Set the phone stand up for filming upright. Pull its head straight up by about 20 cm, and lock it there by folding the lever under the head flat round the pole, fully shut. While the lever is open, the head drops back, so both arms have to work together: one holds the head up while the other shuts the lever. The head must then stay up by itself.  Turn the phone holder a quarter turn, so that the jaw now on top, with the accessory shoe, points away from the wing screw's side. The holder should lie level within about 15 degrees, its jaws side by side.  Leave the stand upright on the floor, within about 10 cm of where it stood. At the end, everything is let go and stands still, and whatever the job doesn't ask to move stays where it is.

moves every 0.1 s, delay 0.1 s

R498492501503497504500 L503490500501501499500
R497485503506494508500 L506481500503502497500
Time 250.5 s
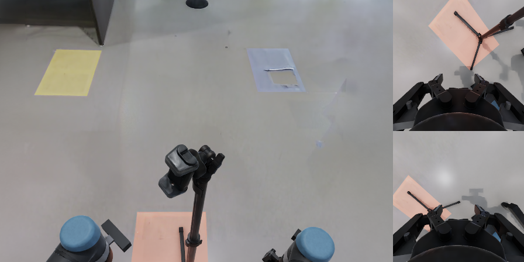C549 R570734309501600500574499433085 L445734314502600500574499433085

R491469505512487517500 L513459498505503495500
R486456507518481523500 L519441496508505492500
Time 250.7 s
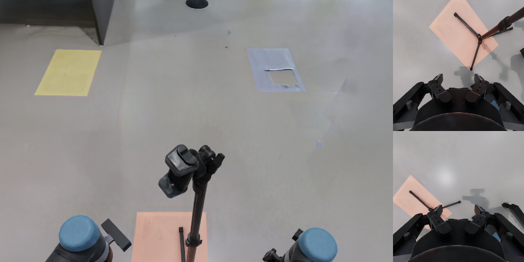C549 R570733310498600502575502434085 L446732314503600501573499432085

R479445508523474529500 L524424494510506490500
R473437509527469531500 L527413493512507489500
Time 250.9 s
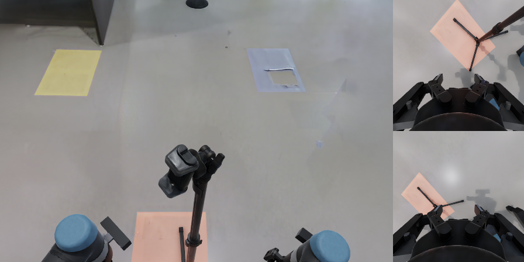C549 R568728310489599507579513440085 L448725314506600504572499431085

R468434510530466532500 L529406491513508488500
R464433510533464532500 L530402490513508487500
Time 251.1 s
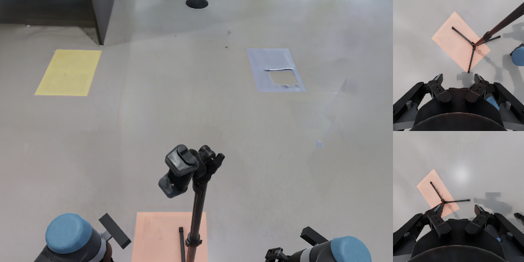C549 R565721311475596515583529453085 L451715313511599509570499429085

R462434510535464532500 L530400488513509487500
R461434510536465532500 L529399487513509487500
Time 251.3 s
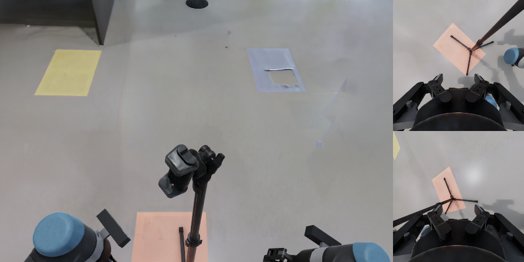C549 R560711313455586523583550475085 L455700312518597515567499426085

R461434511538467532500 L529399487513509487500
R462433511539468532500 L529399487513509487500
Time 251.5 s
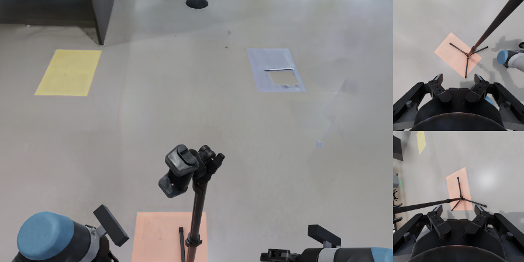C549 R555703314440576527578563496085 L459688311524595520564500423085

R463432511540470532500 L529399486514509487500
R465431510540472532500 L528399487513509486500
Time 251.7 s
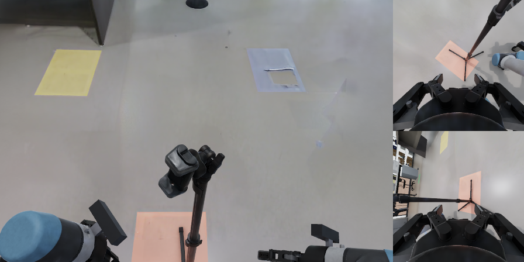C549 R551698315430566529571570512085 L462679310528593523562501422085

R466430510539474532500 L528399487513509486500
R468430509539475532500 L528399487513509486500
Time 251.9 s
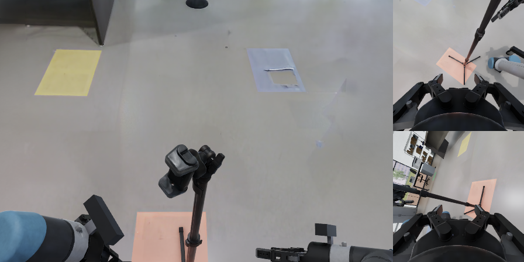C549 R546689316419551529558575533085 L465667308535590528559502419085

R468429508538476533500 L528399487513509486500
R469428508538477533500 L529399487513509486500
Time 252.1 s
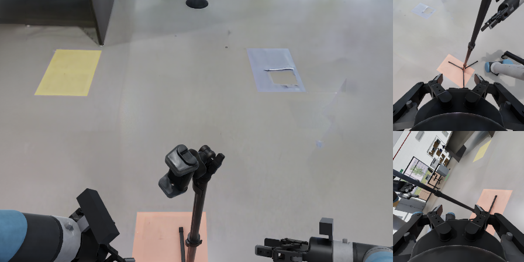C549 R542681317410535526543574551085 L468654307541586531556503417085

R468428508537478533500 L529399487513509486500
R468427508537478533500 L529399487513509486500
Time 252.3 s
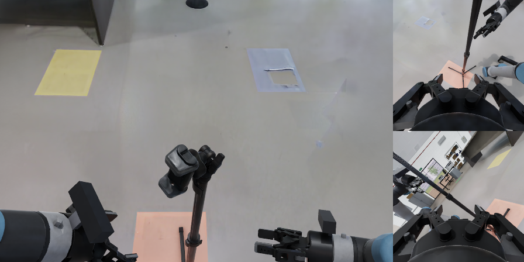C549 R538673317404518521527570566085 L472642305547581534553505416085

R467426508537479534500 L529399487514509485500
R466426509537479535500 L528399488514510485500
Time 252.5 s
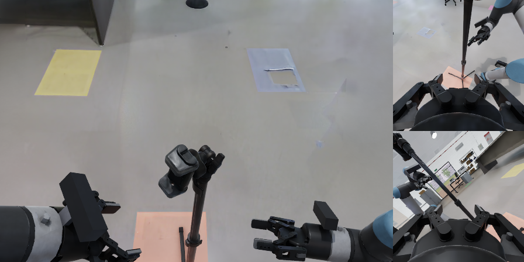C549 R534664318401503513512561578085 L475629304553576537550506414085

R463428509538480537500 L528400488514510485500
R461429509538480539500 L528399488514510484500
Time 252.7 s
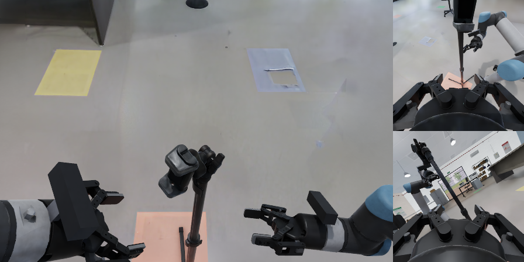C549 R530655319401487502496548588085 L479617302560570539547508412085

R463439507534483537500 L525409488513509485500
R465447506530486534500 L523419489512508486500
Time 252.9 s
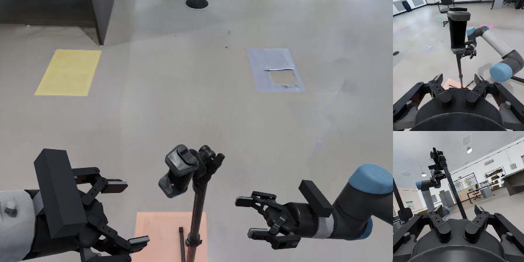C549 R526646320404473490482531593085 L482605301566564540544510411085

R472461504523490527500 L517438491509506489500
R478472503517493521500 L513454494507505492500
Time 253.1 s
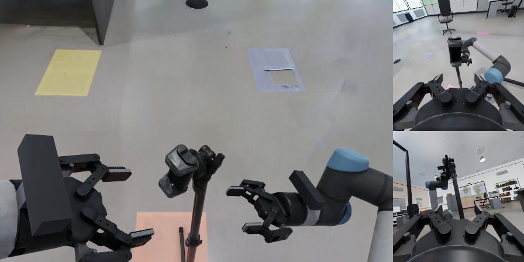C549 R521640320410462479472515595085 L485595299571557541542512410085

R486483502510495514500 L508471496504503495500
R492490501506497508500 L505483498503502497500
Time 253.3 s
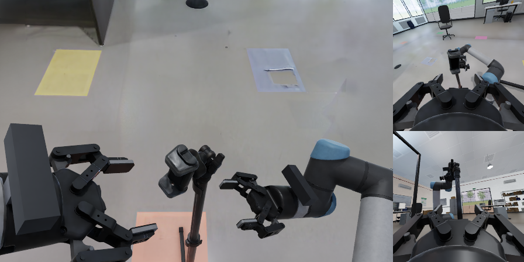C549 R519636321415455473468505595085 L486588298574553541540514410085

R496495501502498505500 L503492499
R498498501 L502496500
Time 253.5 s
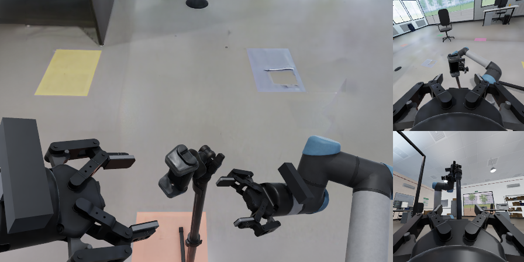C549 R517635321417453470466500594085 L487586298575551541540514409085

L502499500
hold
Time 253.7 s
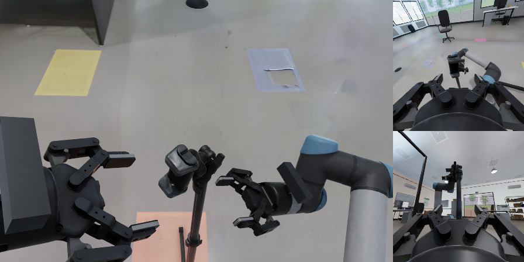C549 R517634321418452470466499594085 L487585298576551541540515409085

hold
hold
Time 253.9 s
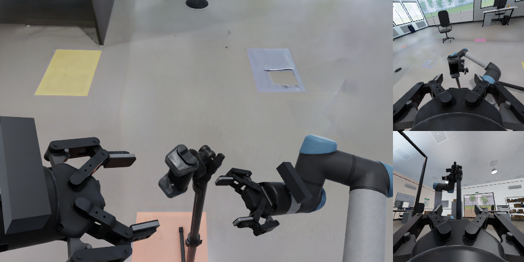C549 R517634321418452470466499594085 L487585298576551541540515409085

hold
hold
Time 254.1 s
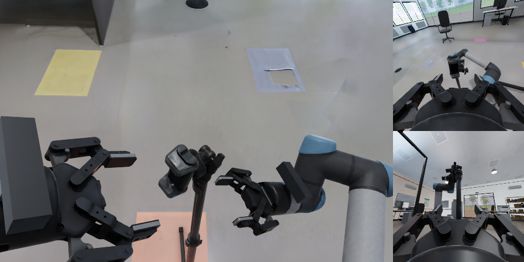C549 R517634321418451470466499594085 L487585298576551541539515409085

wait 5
L504498504500496500500
L509497508500492500500
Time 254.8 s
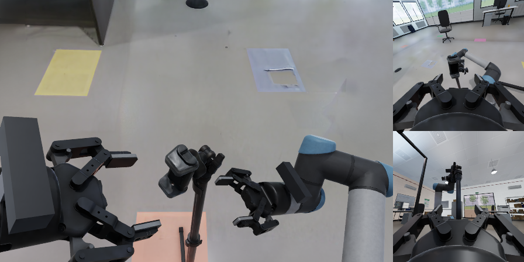C549 R517634321418451470466500594085 L488585298575551541540515409085

L516500516500485499487
L522502522500480499487
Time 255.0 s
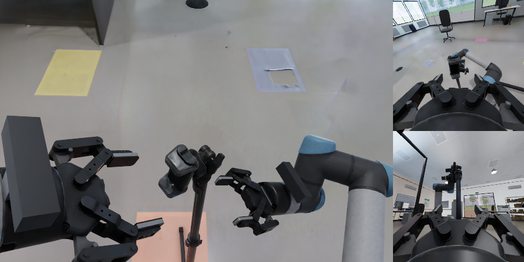C549 R517634321418451470466500594085 L489585299574551543542515410085

L523506524500479498475
L524509524500479498475
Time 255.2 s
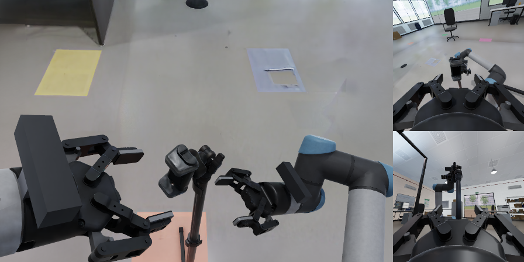C549 R517634321418451470466500594085 L491586301571551549549514414079

L520509520501483498479
L515508515501487499480
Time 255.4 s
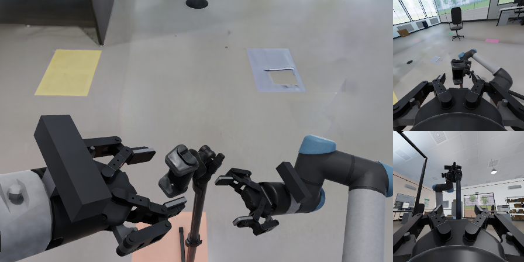C549 R517634321418451470466500594085 L494587304566551555557514419067

L510506510501492499483
L506503506500495499484
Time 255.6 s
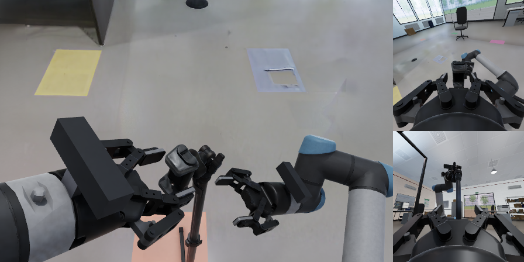C549 R517634321418451470466500594085 L496588307563550560562514423053

L503502503500498500460
L502501501500499500460
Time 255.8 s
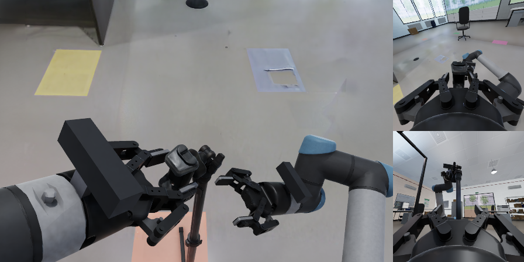C549 R517634321418451470466500594085 L497588307562550561564514424045

L501500500500499500460
L501500500500500500460
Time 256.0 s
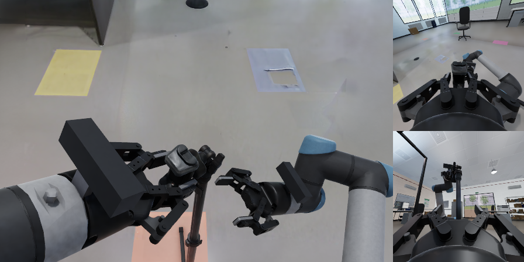C549 R517634321418451470466500594085 L497588307562550561564514424039

L501499500492498493466
L500498500483497485466
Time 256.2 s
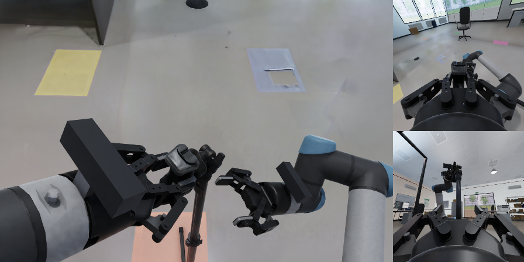C549 R517634321418451470466500594085 L497588307562550561564513424035

L500498500469495473466
L500497500458493462490
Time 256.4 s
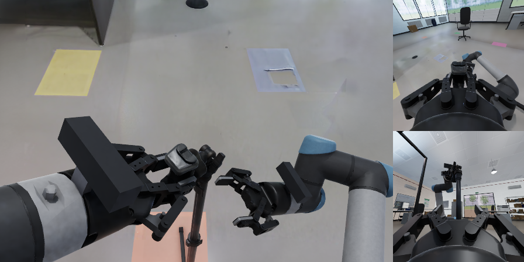C549 R517634321418451470466500594085 L497588307563550559565506425035

L501497500450492455490
L501497500445491450490
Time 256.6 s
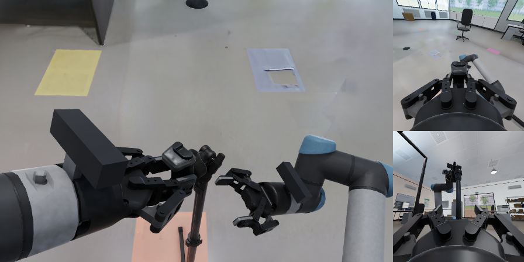C549 R517634321418451470466500594085 L497588307571549551567477429035

L501497501443491448490
L500497501442491447490
